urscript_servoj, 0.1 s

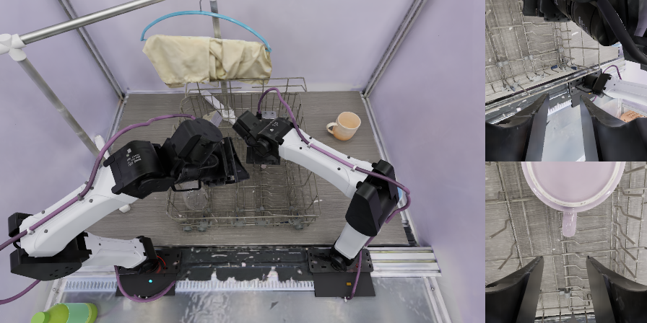R joints 46 100 89 -60 25 46, 294 -66 159, 51 -6 -86, -8 -100 3, 50. L joints -62 74 92 -61 -9 -60, 156 11 325, 48 -56 -68, -12 -81 58, 37. Camera -112 -6 856, 50 1 -87, -1 -100 -1
servoj([0.8059, 1.7394, 1.5537, -1.0430, 0.4325, 0.8083]) # right
rq_move(111) # right
servoj([-1.0863, 1.2996, 1.6075, -1.0629, -0.1598, -1.0418]) # left
rq_move(148) # left

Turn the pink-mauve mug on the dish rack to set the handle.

servoj([0.8034, 1.7409, 1.5551, -1.0298, 0.4337, 0.8139]) # right
servoj([-1.0889, 1.2960, 1.6060, -1.0561, -0.1625, -1.0391]) # left
rq_move(149) # left
